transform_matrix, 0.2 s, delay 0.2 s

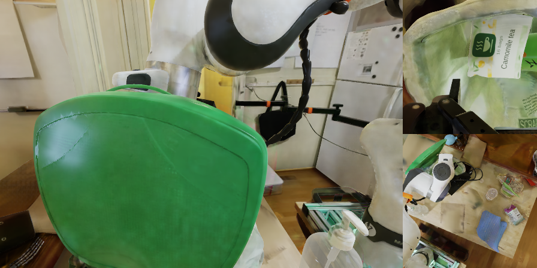R 575 94 243, 19 17 -97, -94 32 -13, 76. Camera 492 387 465, 0 -94 -35, -100 0 -1
matrix: -0.285 -0.940 0.187 0.575 -0.934 0.316 0.167 0.094 -0.216 -0.127 -0.968 0.243; gripper: 0.076

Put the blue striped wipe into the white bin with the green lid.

matrix: -0.573 -0.804 0.162 0.520 -0.801 0.591 0.096 -0.024 -0.173 -0.075 -0.982 0.298
